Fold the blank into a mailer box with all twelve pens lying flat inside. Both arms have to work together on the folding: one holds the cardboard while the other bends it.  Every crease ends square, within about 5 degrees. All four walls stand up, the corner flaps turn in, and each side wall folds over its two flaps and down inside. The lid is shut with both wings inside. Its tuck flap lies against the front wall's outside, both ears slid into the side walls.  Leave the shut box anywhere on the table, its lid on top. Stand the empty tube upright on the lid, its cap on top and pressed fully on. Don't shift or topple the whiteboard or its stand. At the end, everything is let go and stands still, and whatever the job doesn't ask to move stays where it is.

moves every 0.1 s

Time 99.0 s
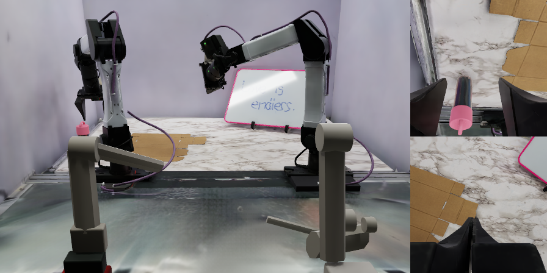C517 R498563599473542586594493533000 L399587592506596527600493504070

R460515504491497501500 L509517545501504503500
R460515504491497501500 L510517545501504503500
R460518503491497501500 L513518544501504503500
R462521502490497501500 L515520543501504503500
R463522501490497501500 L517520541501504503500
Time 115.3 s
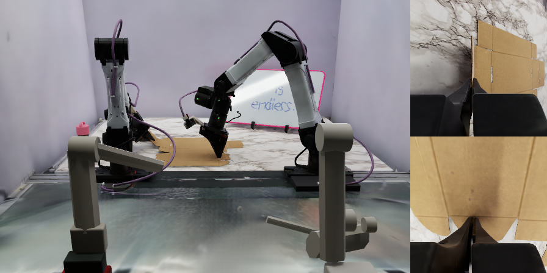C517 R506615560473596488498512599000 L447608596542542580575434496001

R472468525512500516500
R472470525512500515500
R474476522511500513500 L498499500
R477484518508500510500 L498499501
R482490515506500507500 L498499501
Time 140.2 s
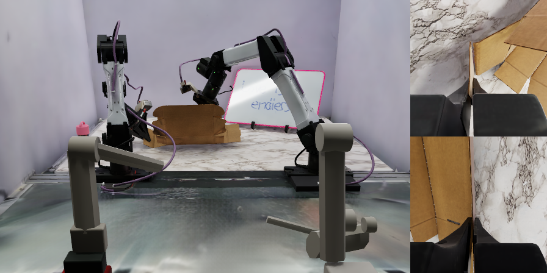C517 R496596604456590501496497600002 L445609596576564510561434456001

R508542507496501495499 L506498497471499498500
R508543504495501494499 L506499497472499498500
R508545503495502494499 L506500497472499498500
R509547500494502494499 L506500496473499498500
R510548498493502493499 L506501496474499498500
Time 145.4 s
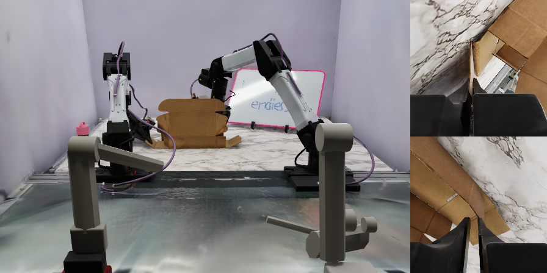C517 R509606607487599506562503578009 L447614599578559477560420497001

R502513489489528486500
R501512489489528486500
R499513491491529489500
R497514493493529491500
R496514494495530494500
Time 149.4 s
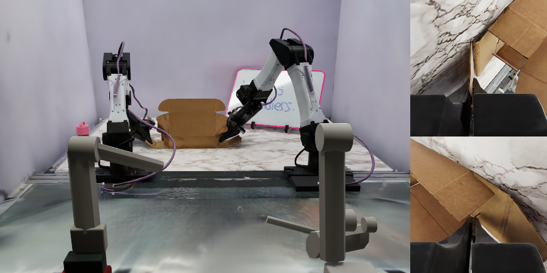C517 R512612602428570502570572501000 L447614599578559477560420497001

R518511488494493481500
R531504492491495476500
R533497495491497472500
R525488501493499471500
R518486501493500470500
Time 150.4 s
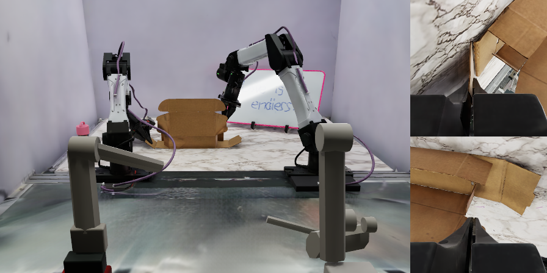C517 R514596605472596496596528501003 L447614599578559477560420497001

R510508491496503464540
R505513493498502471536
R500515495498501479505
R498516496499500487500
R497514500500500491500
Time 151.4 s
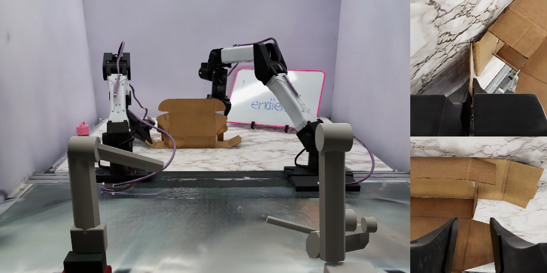C517 R507597606491600499600509501042 L447614599578559477560420497001

R494515502501499495500
R497515500500499494500
R499515500500499494500
R500514501499500494500
R501515500499500494500
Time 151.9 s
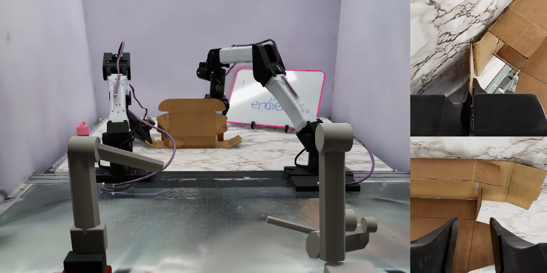C517 R506597606492600500600508502042 L447614599578559477560420497001

R501515500499500495500
R502514498499500495500
R501509499500500497500
R501504499
R501502500
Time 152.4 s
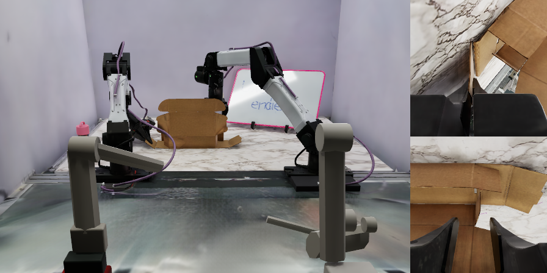C517 R506600606496600500600504502042 L447614599578559477560420497001

R502502500
R502502499
R502502498
hold
hold
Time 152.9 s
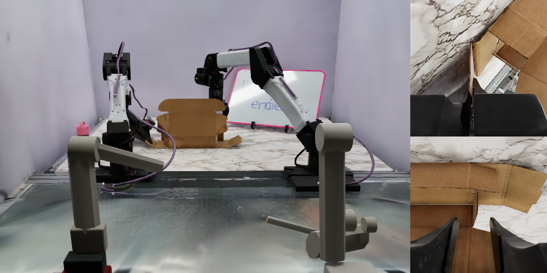C517 R507601605497600499600503502042 L447614599578559477560420497001

R499497502
R498496502
R498497502
R503497516503500503460
R508497531505500506460
R509497533505500506470
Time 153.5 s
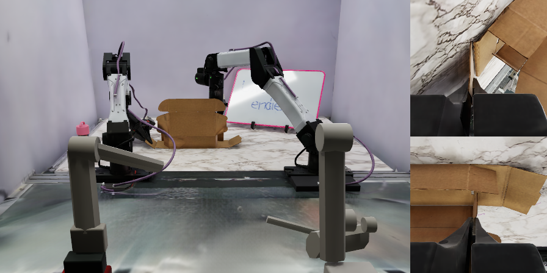C517 R507601607496600500600504502000 L447614599578559477560420497001

R512504541506499508500
R512512544506499509500
R507515534504497508500
R503527522503497506500
R499538510501496504500
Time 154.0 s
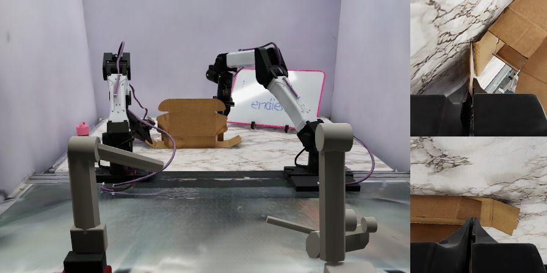C517 R514604619491599506600509500000 L447614599578559477560420497001

R497535495499496503500
R493518487499497504500
R486502485500497505500
R480489482500497506500
R472481485501497507500
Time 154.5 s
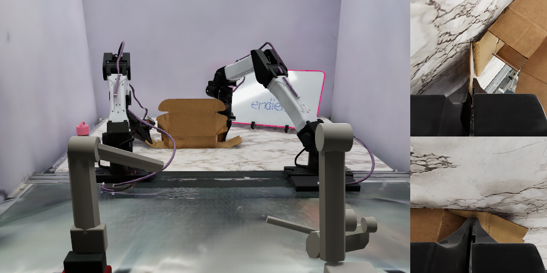C517 R514615612493600500600507502000 L447614599578559477560420497001

R470482487500498507500
R477485492499499506500
R484486497500500505500
R494476498499501502500
R502467494498501499500
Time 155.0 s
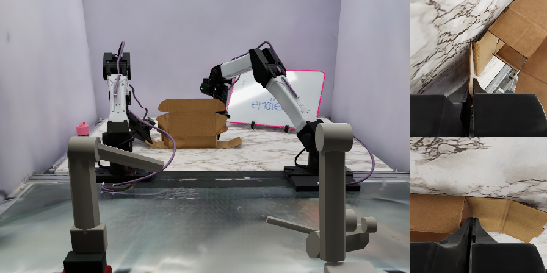C517 R508612610490600500599510503000 L447614599578559477560420497001

R495458490500500497540
R489455484501500494540
R489466484501500495536
R493480486500500495505
R503498489497501495500
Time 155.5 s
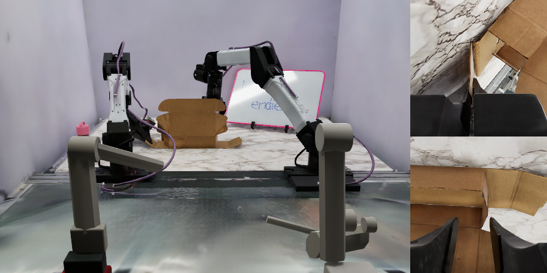C517 R503599607492600503600508504041 L447614599578559477560420497001

R508501495497502495500
R506501499498501497500
R505501501
R503501502
R502502502
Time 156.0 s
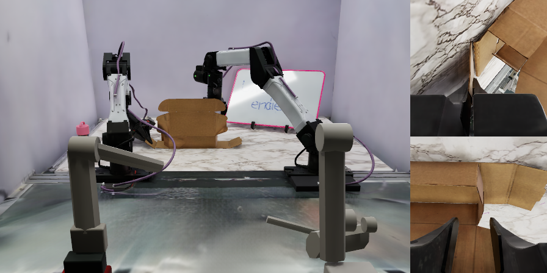C517 R504600605495600501600505504042 L447614599578559477560420497001

R500501501
hold
hold
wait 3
R498510500499501500500
R496521499497501501500
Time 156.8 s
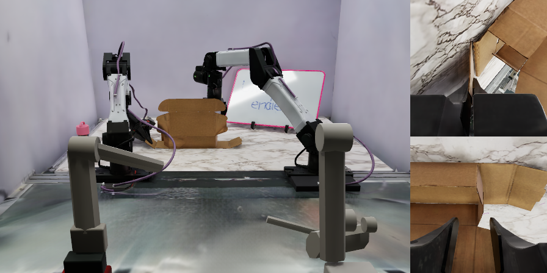C517 R504600606495600500600505504042 L447614599578559477560420497001

R495532500498501501500
R495541501500501501500
R496543500500501501491
R495538501500500502491
R497523499500500501476
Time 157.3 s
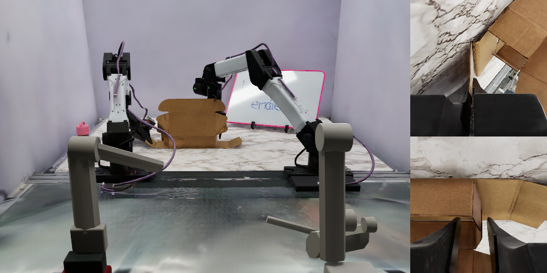C517 R505612605497600498600503503032 L447614599578559477560420497001

R501514495498500499482
R503509493497500499471
R503507493497500499483
R503507493497500499490
R502507493
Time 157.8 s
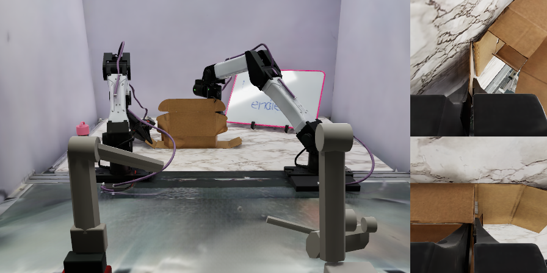C517 R505613605497600498600503503001 L447614599578559477560420497001

R502507493
R502507493
R502507493497500499524
R502507493497500499524
R502506494497500499520
hold
R497496502
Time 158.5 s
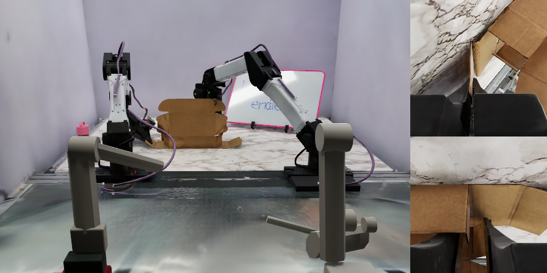C517 R506616603499600495600501503024 L447614599578559477560420497001

R497496503
R497496503
R502487497499500499510
R507478491497501497510
R504464498500499499508
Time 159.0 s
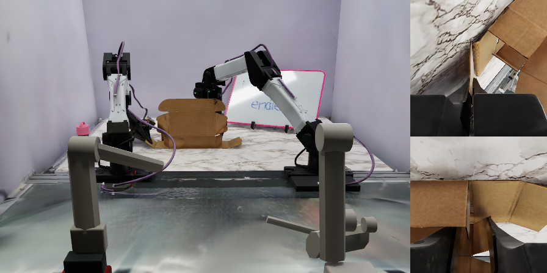C517 R506614602500600494600501503033 L447614599578559477560420497001

R500453505503498501500
R508454518511497505500
R520463525516497508500
R527477519514497505500
R533487524517498505539
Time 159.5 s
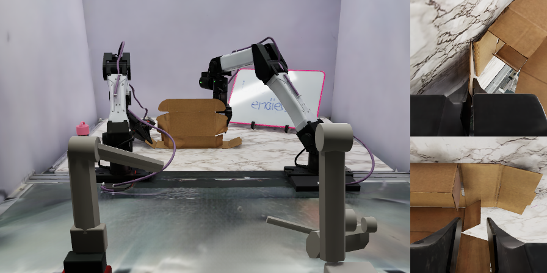C517 R511604604496600499600504503038 L447614599578559477560420497001

R531494529522498505539
R526500522519497503529
R524508519517498502500
R519510521516498503500
R517510516514499502500
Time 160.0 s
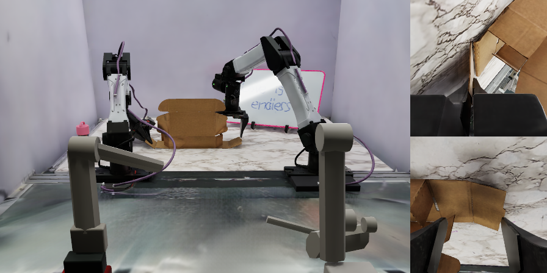C517 R522610606494599509600505503072 L447614599578559477560420497001

R512509512510499502500
R505505511509500502500
R501504508507499502500
R502500507506499501500
R502499505504500500500
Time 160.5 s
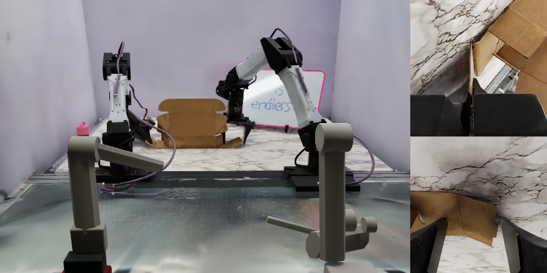C517 R524616606494599511600506503072 L447614599578559477560420497001

R503500503503500500500
R504501502
R504503503503500500500
R503504504504500500500
R503504503503500499500
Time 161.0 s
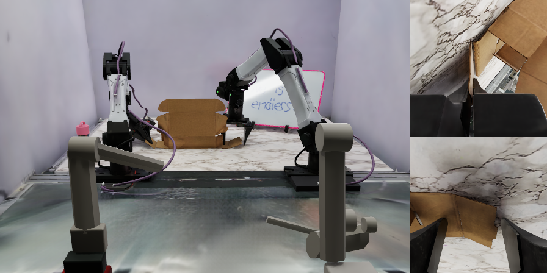C517 R525617605494599510600506503072 L447614599578559477560420497001

R505505501502500499500
R506506500
R506506500
R505506500
R505506500
R505506500
R506506500
R506506500
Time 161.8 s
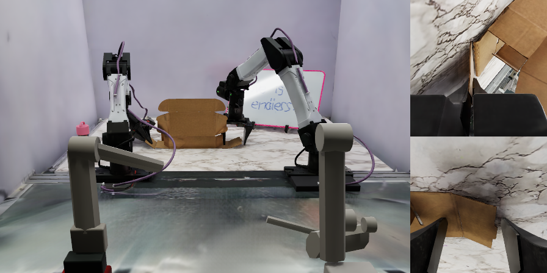C517 R525617605493599511600506503072 L447614599578559477560420497001

R505506500
R505506500
R505506500
R505506500
R505506500
R505506500
R505506500
R503497499498499498500
R501488499496499498500
R500480494493499497500
R498474491491499498500
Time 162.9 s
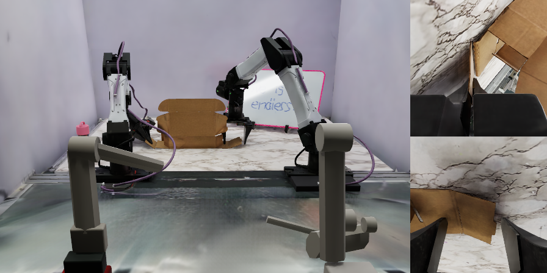C517 R525615605495600508600505503072 L447614599578559477560420497001

R492477490493499498500
R488485488494500497500
R484493490496500497500
R478496491497499497500
R478495494
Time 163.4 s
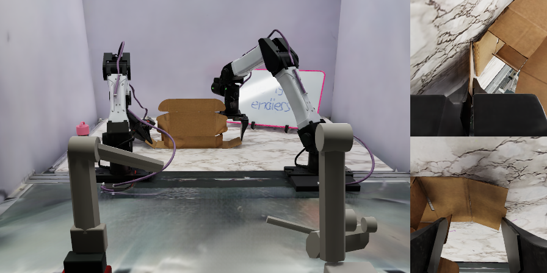C517 R520612603497600503600503503072 L447614599578559477560420497001

R479494499
R487493500
R493494499
R507492501502500500500
R517489505504500501500
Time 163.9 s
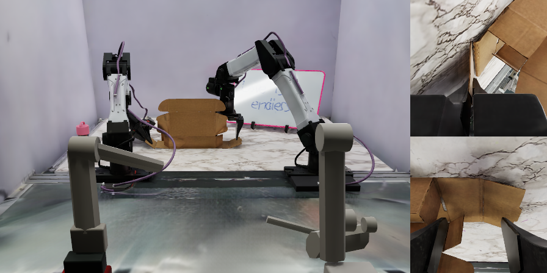C517 R517612603497600503600503502072 L447614599578559477560420497001

R526492507507500501500
R530490509510500502500
R522485514512499503500
R510490516512498503500
R501496515510497503500
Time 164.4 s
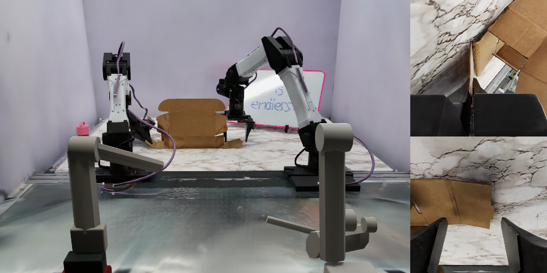C517 R526613603496600506600504500072 L447614599578559477560420497001

R500502511507497501500
R501503508506498501500
R499502508506498500500
R500502507505498500500
R500501507504498500500
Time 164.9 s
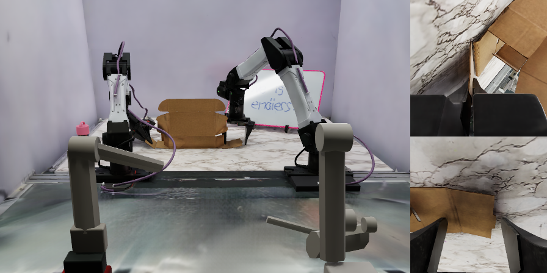C517 R526616604495600509600505501072 L447614599578559477560420497001

R501503507504498500500
R502504505503498499500
R502506503503498499500
R502504503502498499500
R502503503502498498500
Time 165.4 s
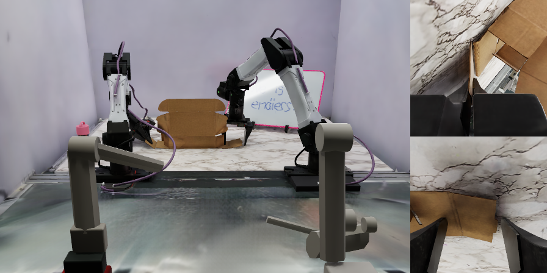C517 R525617605494599510600506501072 L447614599578559477560420497001

R502502503502498498500
R502502503502498498500
R503502503502498498500
R503502503502498498500
R503502504502498498500
R502502503502498498500
R502502503502498498500
R502502503502498498500
R503502504502498498500
R503502504502498498500
R503502504502498498500
R504496502496498497500
R505490501490498496500
R507486495484498496500
R509482487480499497500
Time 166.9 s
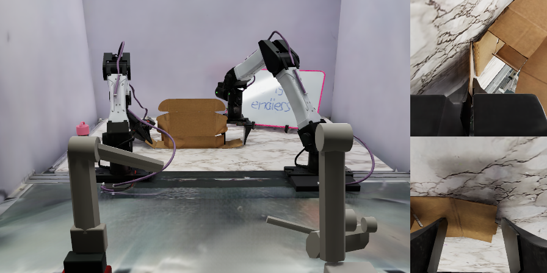C517 R525617607497600504600503503072 L447614599578559477560420497001

R509483474481500498500
R507487466483500499500
R501491470488499500500
R497492478492500501500
R492492488494500501500
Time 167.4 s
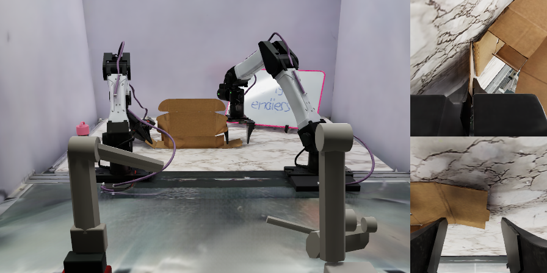C517 R528616602499600492600501502072 L447614599578559477560420497001

R486491494495500501500
R481491498496500501500
R478492501497500501500
R480492499497500501500
R486492495496501501500
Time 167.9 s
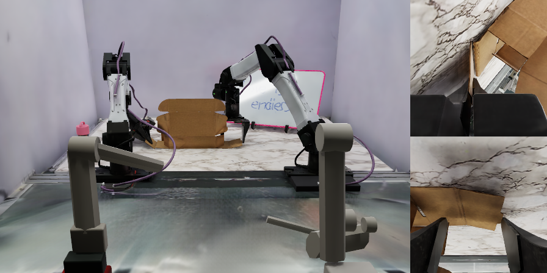C517 R523615604499600491600502504072 L447614599578559477560420497001

R488492494496501501500
R488491493496502501500
R485491494497502501500
R485492494497501501500
R483492495
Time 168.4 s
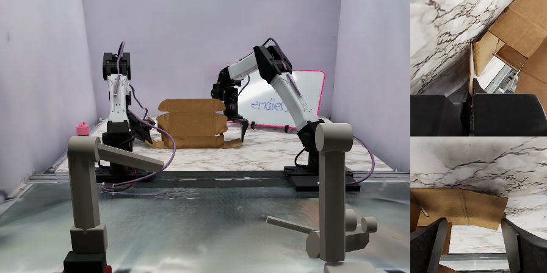C517 R522615604500599489600500503072 L447614599578559477560420497001

R481493495
R482493494499501503500
R483493494499501503500
R483492494499502504500
R483492494499502504500
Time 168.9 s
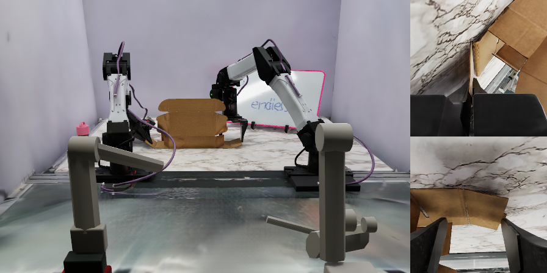C517 R522615604502599488600498503072 L447614599578559477560420497001

R483492494499501504500
R483492494499501504500
R484493494499501504500
R485495494499501504500
R486498495499501504500
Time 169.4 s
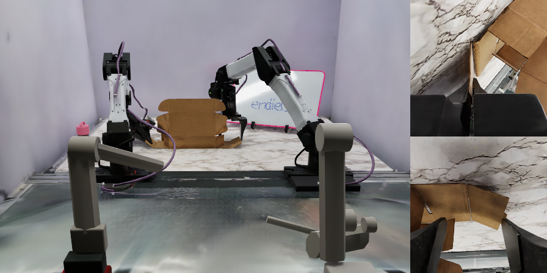C517 R521614604503599489600498503073 L447614599578559477560420497001

R488499495498501504500
R488500496499501505500
R489501497499500505500
R490502497499500505500
R490501498499500505500
R490501497499500505500
R490501498499500505500
R490502497499500505500
R490502497499500505500
R490502498499500505500
R490502498499500505500
R490502497499500505500
R497501507503498508500
R503501517508495511500
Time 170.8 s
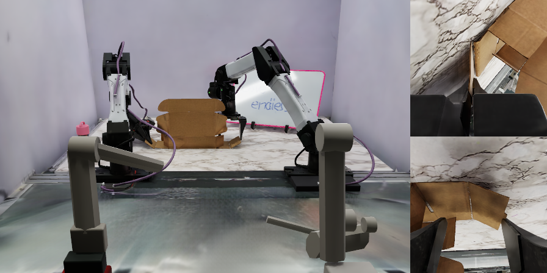C517 R521613604503599489600498503073 L446614599577559477560420497001

R502490514509496519500
R499477512510499526500
R497469512510500530460
R496467511511499531460
R495474509510498530460
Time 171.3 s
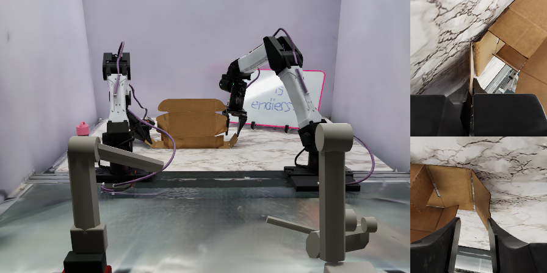C517 R521606603477597495597523502034 L446614599577559477560420497001

R494485507509497529464
R506493506508498524469
R513495506509499522484
R517495507510501522500
R516495507511501522500
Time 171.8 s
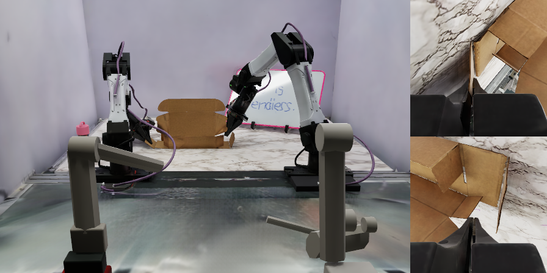C517 R518605598447585494585553501000 L446614599577559477560420497001

R513497505511501522500
R511499504511502522500
R509502499511502522500
R507505495512503522500
R499509495511504518500
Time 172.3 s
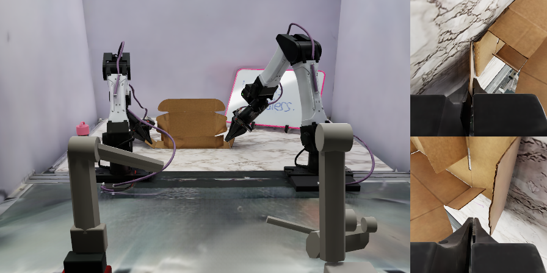C517 R518608590426567495568574500000 L446614599577559477560420497001

R492513497510505514500
R493512510508504506500
R498513518504503499500
R503514527503502495500
R507513534502502493500
